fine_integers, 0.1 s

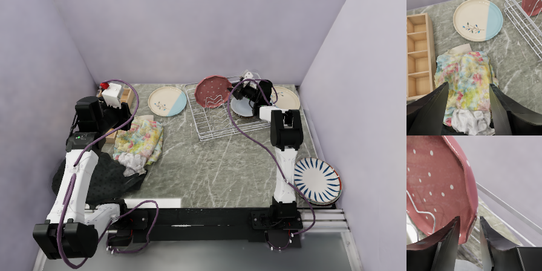R 615 -154 130, 62 78 0, 76 -60 25, 27. L 326 281 280, 87 -23 -43, -26 -97 0, 54. Camera -174 3 955, 52 -2 -85, -1 -100 2
61464,-15376,13029,-16387,-10628,-18427,2736,32629,28062,28000,25265,-3359,15906,5395

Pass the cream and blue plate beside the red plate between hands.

59451,-17113,15661,-16111,-10630,-18706,2810,32656,28069,27993,25254,-3338,15891,5398
